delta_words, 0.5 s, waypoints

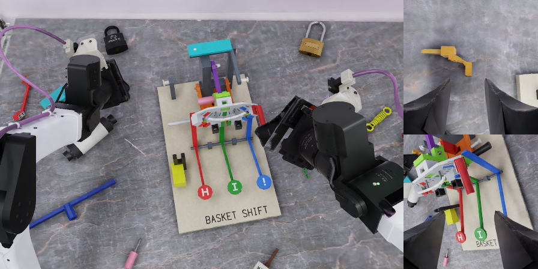R 130 668 311, -29 59 75, 81 57 -13, 60. L -214 821 510, 7 59 80, 96 -27 11, 40. Camera 868, -1 91 42, 100 1 0

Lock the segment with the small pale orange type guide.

R right 0 close 1 L down 8 away 18 tipaway 1 cw 1 tipleft 1 close 1
